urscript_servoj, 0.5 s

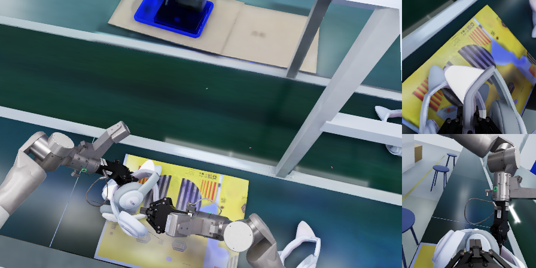R joints 16 15 -52 -122 1 32 39, 230 207 260, 3 97 -23, 97 3 22, 0. L joints 0 91 16 -106 -64 41 -51, 337 294 143, 10 -62 -78, -68 -61 40, 14. Camera 105 25 1091, 41 10 -91, 23 -97 0
servoj([0.2793, 0.2537, -0.9000, -2.1336, 0.0185, 0.5503, 0.6845]) # right
rq_move(255) # right
servoj([0.0059, 1.5893, 0.2791, -1.8576, -1.1203, 0.7176, -0.8845]) # left
rq_move(203) # left

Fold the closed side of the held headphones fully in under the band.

servoj([-0.0333, 1.3328, 0.0639, -1.6048, -1.0793, 0.7045, -0.5361]) # left
rq_move(255) # left
